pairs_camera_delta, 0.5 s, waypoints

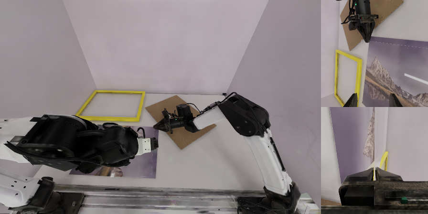R -28 114 681, -96 21 17, -27 -72 -64, 2. L -99 122 421, 26 9 96, 8 99 -12, 39. Camera 590, 1 -76 -66

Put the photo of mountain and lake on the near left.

R: position x=+5 y=+23 z=+13 rotation rx=-1.5 ry=+3.3 rz=-3.8 grip=-2 | L: position x=+1 y=+4 z=+1 rotation rx=-1.1 ry=-0.3 rz=+0.3 grip=+1
